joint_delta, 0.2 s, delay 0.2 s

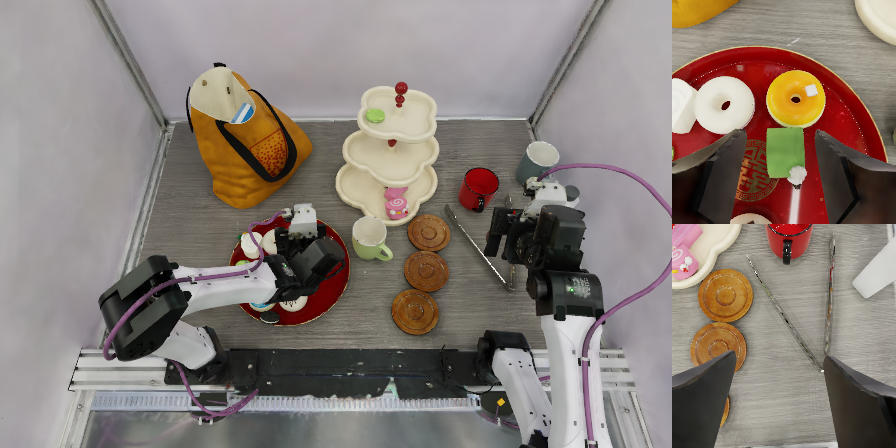R joints -5 37 51 -49 0 0, 213 -320 233, 82 -7 -57, -8 -100 0, 71. L joints -58 83 39 -6 -55 -42, 271 111 99, 89 12 -45, 12 -99 -3, 57. Camera -176 13 961, 50 2 -87, 1 -100 -2

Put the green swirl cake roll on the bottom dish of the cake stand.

R500500500500500500501 L494579438655496493501
